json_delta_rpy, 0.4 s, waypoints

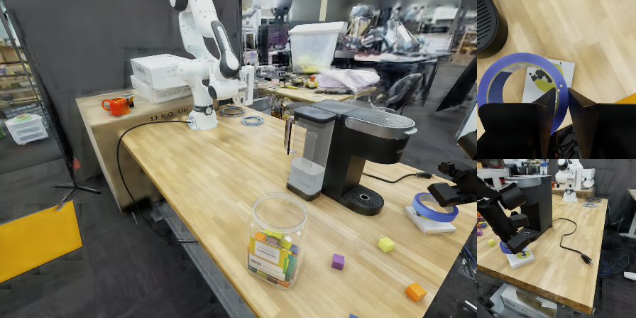R 293 -118 74, 34 -9 -94, -27 -96 -1, 12. Camera 94 657 541, 78 -38 -50, -45 -89 -2

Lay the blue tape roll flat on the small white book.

{"arm": {"position": {"x": 3.3, "y": -19.0, "z": -14.3}, "rotation": {"roll": -0.2, "pitch": -0.5, "yaw": -2.6}, "grip": 0.00}}
